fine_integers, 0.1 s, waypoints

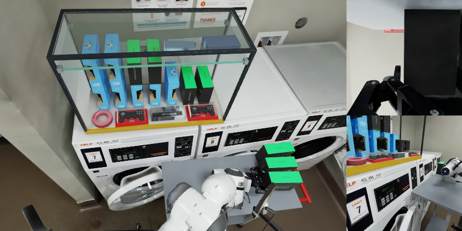R 372 -643 -118, -3 -98 -20, 100 -3 0, 74. Camera 4 -12 1028, 58 -8 -81, -5 -100 7
37173,-64263,-11844,13798,13459,-11283,7411

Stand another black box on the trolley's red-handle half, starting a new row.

36624,-62825,-11398,13747,13317,-11345,7405
